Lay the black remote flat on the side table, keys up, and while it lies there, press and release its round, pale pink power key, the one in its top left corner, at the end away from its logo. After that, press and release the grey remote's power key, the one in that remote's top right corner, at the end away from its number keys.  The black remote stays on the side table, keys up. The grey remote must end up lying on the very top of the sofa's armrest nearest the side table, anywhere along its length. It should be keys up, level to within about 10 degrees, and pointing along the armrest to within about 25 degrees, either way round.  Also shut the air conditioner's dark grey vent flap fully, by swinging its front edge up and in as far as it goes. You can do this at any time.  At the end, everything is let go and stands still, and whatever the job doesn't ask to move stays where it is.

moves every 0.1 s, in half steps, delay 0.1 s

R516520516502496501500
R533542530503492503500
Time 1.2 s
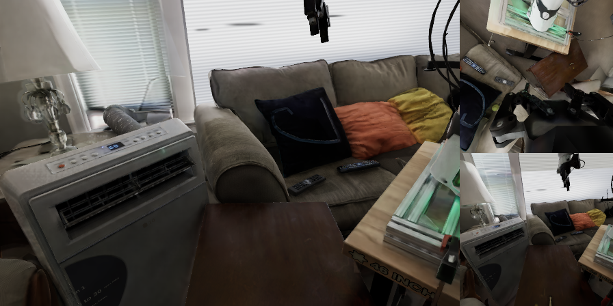C526 R562512438508593463444474422089e627414373

R547562544505490504500
R543554536503490503500
R549558538504490501500
R551560542506488502500
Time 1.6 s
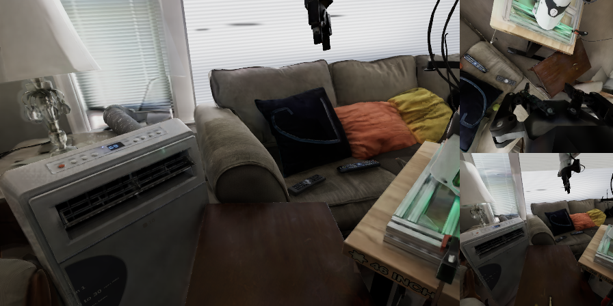C526 R567519443508593465447474420089e626414375

R557566547507486504500
R547552537506488502500
R550554536504488501500
R552556541506486502500
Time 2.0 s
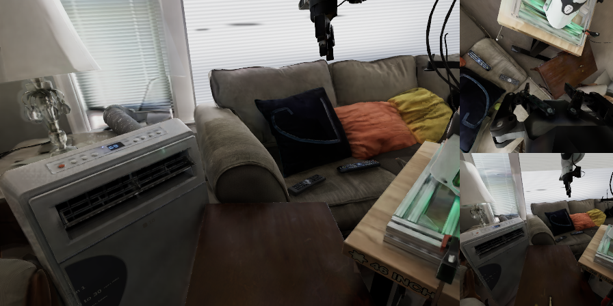C526 R572527449508594467450475417089e625414377

R557564547506484502500
R547552537505488504500
R549554538503488503495
R551558542506486502495
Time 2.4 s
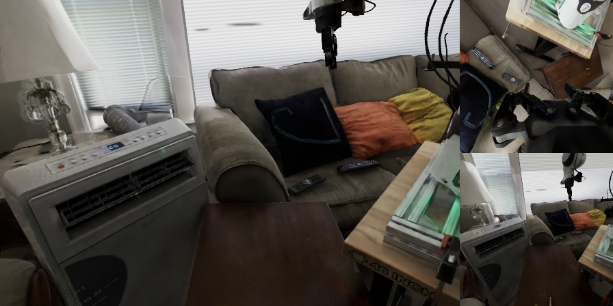C526 R579535455508595469455476414089e622415381

R557564547506484502500
R549550535504488501500
R550554536504488501500
R552556541506486502500
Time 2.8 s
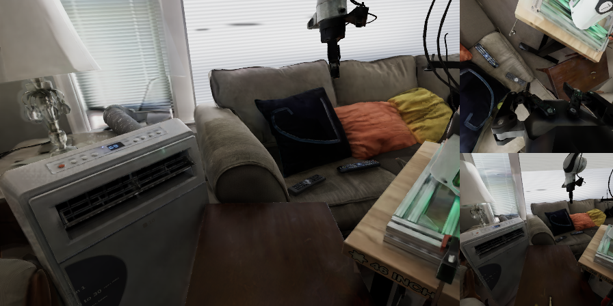C526 R585543460508595472459477412084e620416386

R557564547507484504500
R549550535506488502500
R550554536504488501500
R551556539503486503500
